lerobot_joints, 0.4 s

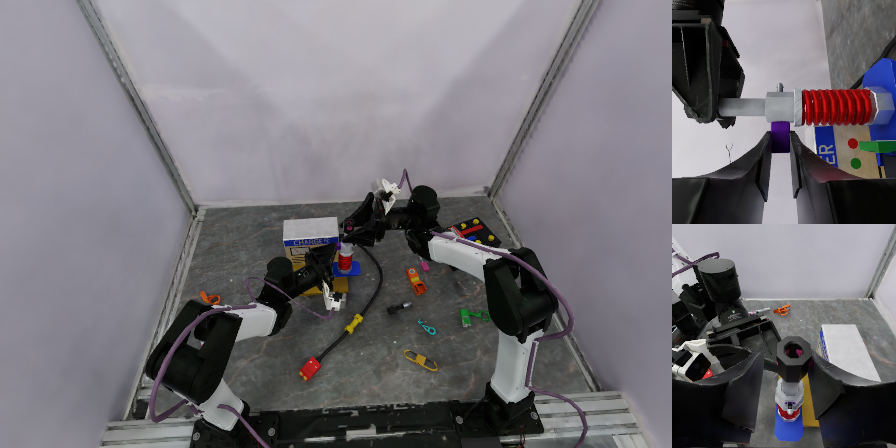R joints 21 112 78 43 -71 10, 391 24 273, -6 100 7, 100 6 -3, 44. L joints -25 94 35 55 34 93, 382 56 200, 51 -86 -4, -1 4 -100, 19. Camera -123 67 893, 65 -2 -76, -5 -100 -2
{"right_j1.pos": 21.4, "right_j2.pos": 112.2, "right_j3.pos": 77.6, "right_j4.pos": 43.3, "right_j5.pos": -70.9, "right_j6.pos": 9.9, "right_grip.pos": 51, "left_j1.pos": -24.9, "left_j2.pos": 93.7, "left_j3.pos": 34.9, "left_j4.pos": 55.0, "left_j5.pos": 34.1, "left_j6.pos": 93.1, "left_grip.pos": 22}

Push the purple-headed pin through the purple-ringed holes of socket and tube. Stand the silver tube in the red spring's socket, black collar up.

{"right_j1.pos": 20.7, "right_j2.pos": 111.8, "right_j3.pos": 77.5, "right_j4.pos": 44.4, "right_j5.pos": -70.9, "right_j6.pos": 10.1, "right_grip.pos": 54, "left_j1.pos": -24.9, "left_j2.pos": 93.8, "left_j3.pos": 35.0, "left_j4.pos": 55.0, "left_j5.pos": 34.1, "left_j6.pos": 93.1, "left_grip.pos": 0}
